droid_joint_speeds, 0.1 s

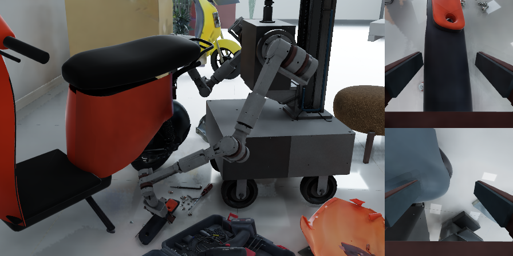R joints 132 -75 -84 -106 13 150 -3, 390 -398 382, -1 -1 -100, -1 -100 1, 78. L joints -119 -70 138 -46 -86 67 132, 489 275 39, -18 -63 -75, -81 52 -25, 77. Camera 524 1833 1016, -10 -93 -34, -99 11 0

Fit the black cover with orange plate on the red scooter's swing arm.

[0.00, 0.00, 0.00, 0.00, 0.00, 0.00, 0.00, 0.00, -0.01, -0.03, 0.00, 0.05, 0.00, 0.01, 0.01, 0.05]
